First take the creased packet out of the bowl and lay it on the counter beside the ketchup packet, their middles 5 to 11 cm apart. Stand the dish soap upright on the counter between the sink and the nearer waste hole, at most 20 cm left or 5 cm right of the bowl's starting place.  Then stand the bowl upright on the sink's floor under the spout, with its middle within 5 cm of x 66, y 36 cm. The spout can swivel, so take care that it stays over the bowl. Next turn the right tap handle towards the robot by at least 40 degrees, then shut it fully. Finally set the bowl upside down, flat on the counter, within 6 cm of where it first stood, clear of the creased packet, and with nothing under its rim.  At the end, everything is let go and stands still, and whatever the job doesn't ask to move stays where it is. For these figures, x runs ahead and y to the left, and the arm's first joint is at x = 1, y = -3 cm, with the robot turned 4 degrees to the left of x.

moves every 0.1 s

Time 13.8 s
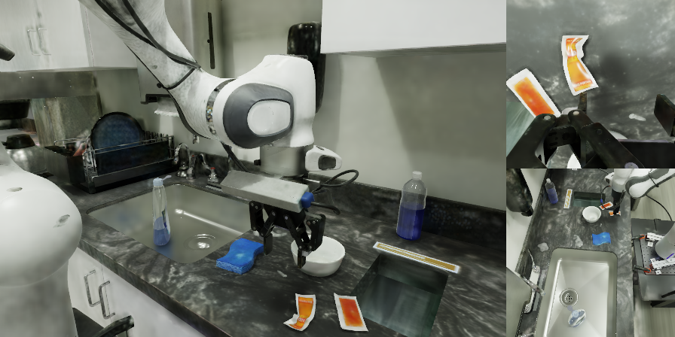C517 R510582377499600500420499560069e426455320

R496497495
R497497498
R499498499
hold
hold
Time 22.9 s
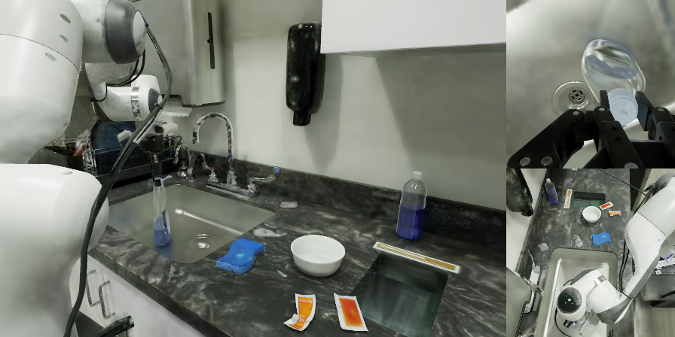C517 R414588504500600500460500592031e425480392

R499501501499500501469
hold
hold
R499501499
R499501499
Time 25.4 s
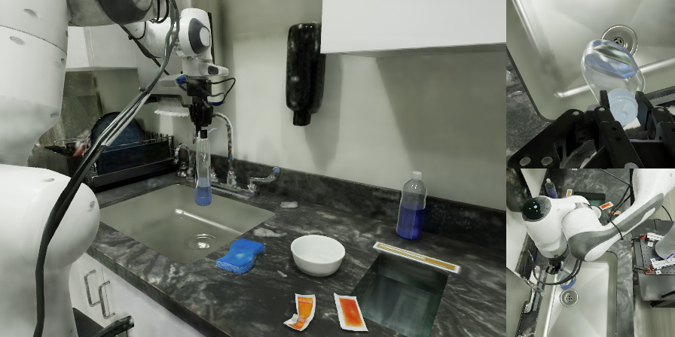C517 R458546492499600497447502585031e435467376

R531488478503497499490
R533488478503497499490
R534488478503496499490
R538489478503496499490
R531489481503497499490
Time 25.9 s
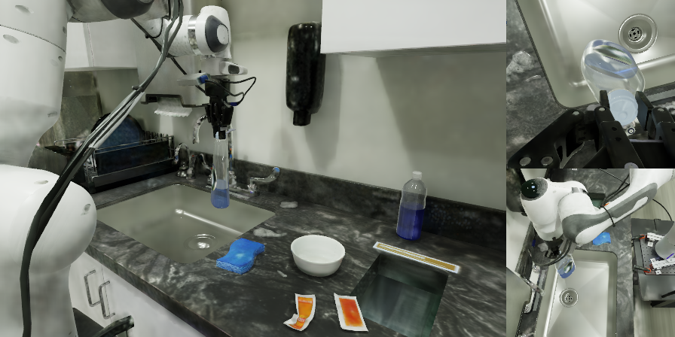C517 R473545486499600496445503583031e438466373

R533489481504497499490
R534489480504496499490
R538489479504496499490
R532489482504497499490
R533489482504497499490
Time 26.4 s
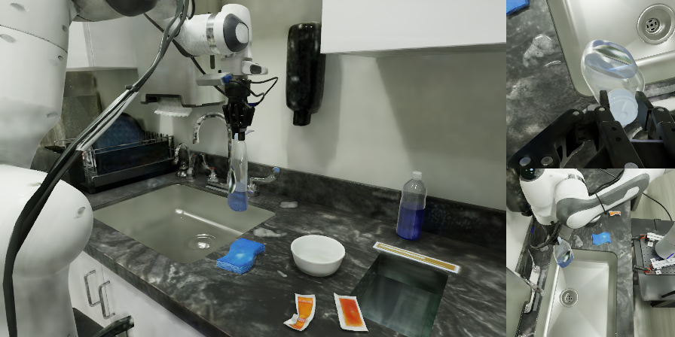C517 R487545480499600496442503581031e441466372

R535488482504496499490
R539488482504496499490
R532488485504497499490
R534488486504497499490
R536488487504496498490
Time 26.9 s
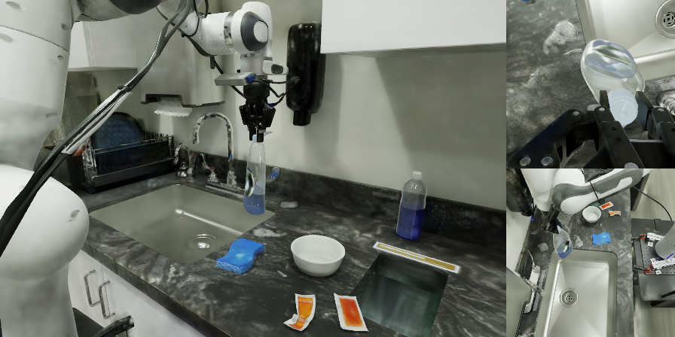C517 R500546474498600496439502579031e444466370

R541488487504496498490
R535488491504496498490
R538489492504496499490
R540490492503496499490
R545490491503496499490
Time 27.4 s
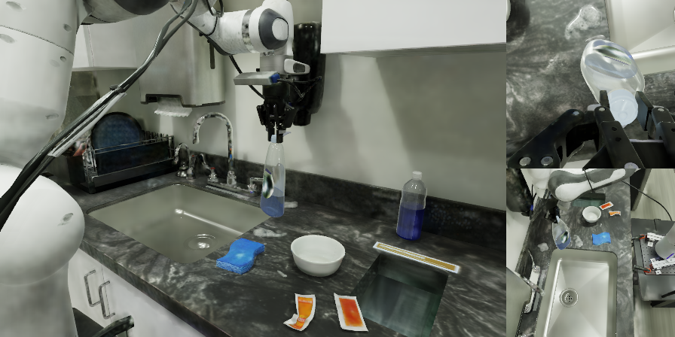C517 R514545468499600497436501577031e448467370

R537490492503497499490
R537492491502497499490
R534494492502497499490
R532494492502497499490
R529494493502497499490
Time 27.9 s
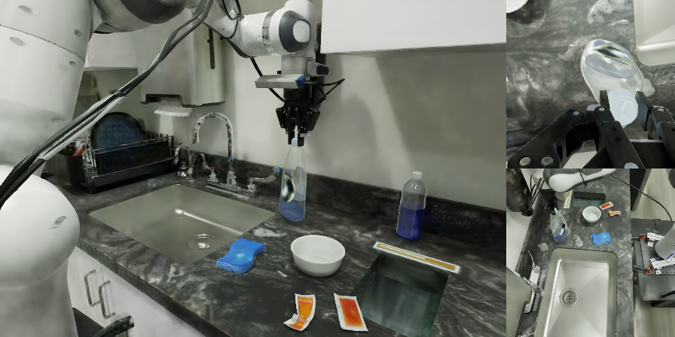C517 R527547464499600498434501575031e453470371

R523492495501498499490
R514495498
R507497501
R503499501
R502499502
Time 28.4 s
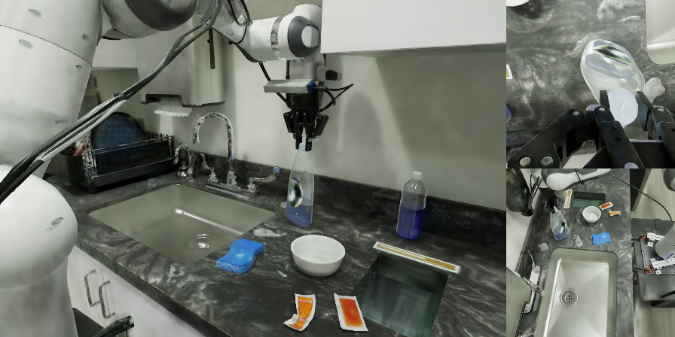C517 R531550463498600497433501574031e455472372

R502498502502499498490
R502498502503499498490
R502499502503499498490
R502500502503499498490
R502500502503499498540
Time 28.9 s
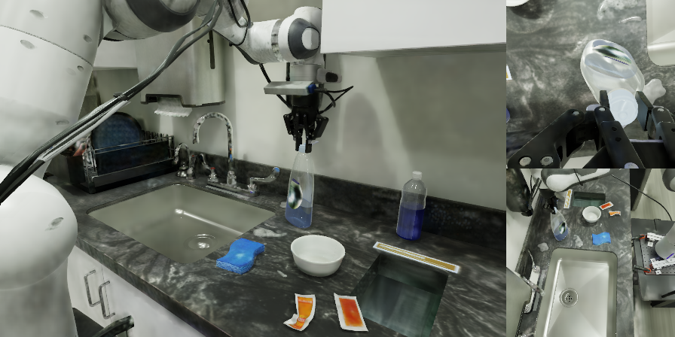C517 R531551463498600497433501574031e455472373

R502500502503499498540
R502500501503499498540
R502500501503499498540
R501499499502499498530
R500497497501500499521
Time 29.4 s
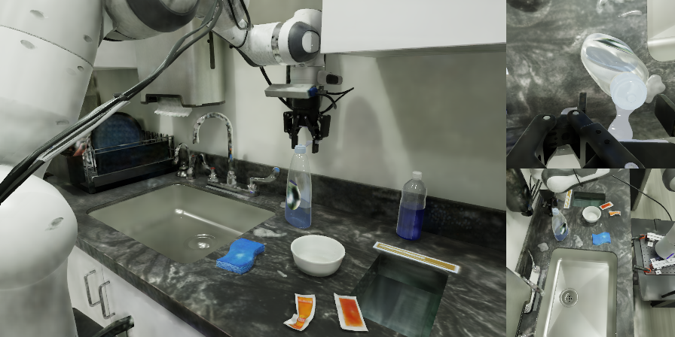C517 R532552464499600499432500573074e455472373

R498496496500500499511
R497495497
R497496498
R498498499
hold
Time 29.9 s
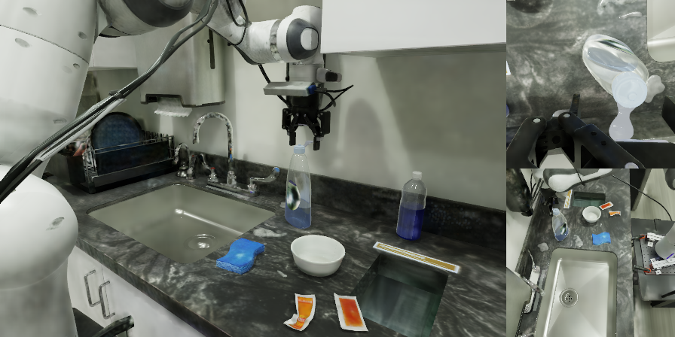C517 R532551463500600500432500573081e454471372

hold
R501502501
R501501501
R502501501
R502501501
R502501501
R502501501
R501501501
R501501501
R501501501
R501501501
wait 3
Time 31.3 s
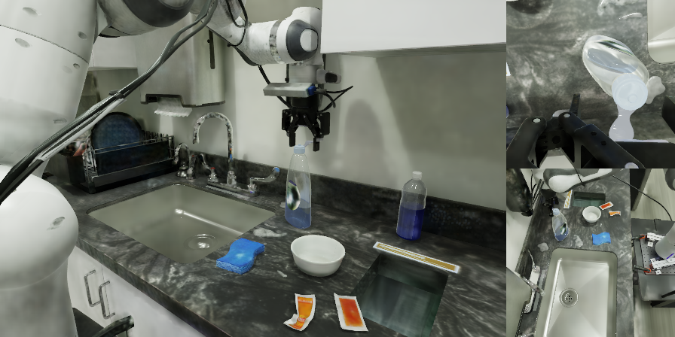C517 R531551463500600499432500573081e454471371

hold
R501499501
R501499501
R490497491
R479495482
R468494473
R462496462500499499500
R459499453499497498500
R460502449498496497500
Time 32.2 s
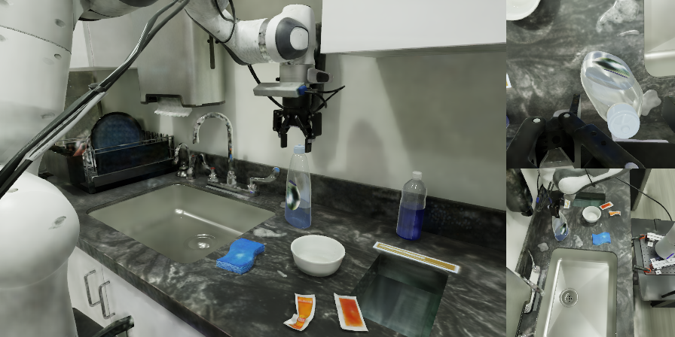C517 R524551456500600499431501572081e448465365

R466511446497493496488
R473519446496490494488
R478525446496488494490
R482528447496487493491
R485529448496486493491
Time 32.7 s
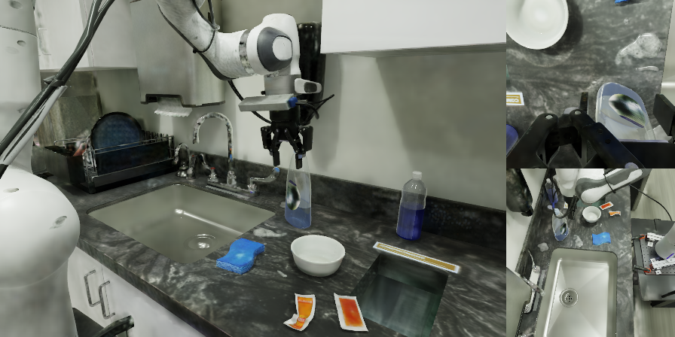C517 R518559441508600494424509564063e440459355

R487528448496486493494
R488528448496485493492
R488527449496485493492
R488525451496486494492
R489517461497489495500
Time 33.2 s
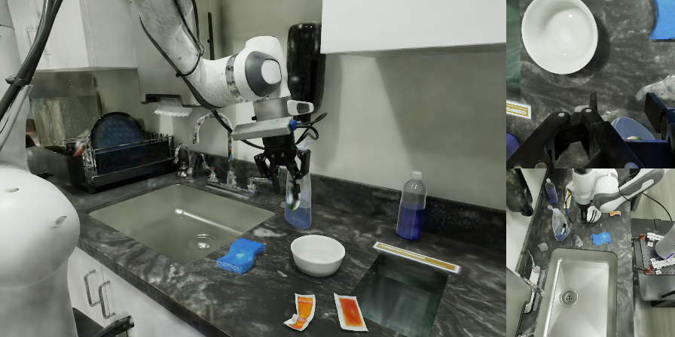C517 R517570427517598490416519551051e436457348

R490514466497491496491
R492511469498491496491
R494510471498492497491
R495509473498493497500
R495507476499494497500
